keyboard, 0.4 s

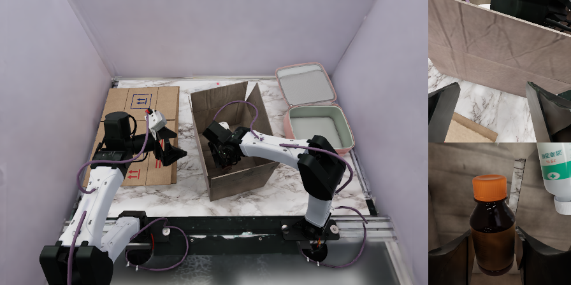R 40 808 374, -11 92 36, 94 -2 34, 45. L -118 635 358, 88 27 39, 45 -18 -88, 87. Camera 854, 0 87 49, 100 0 0

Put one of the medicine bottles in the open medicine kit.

R> d21 r67 w20 i7 e1 x45
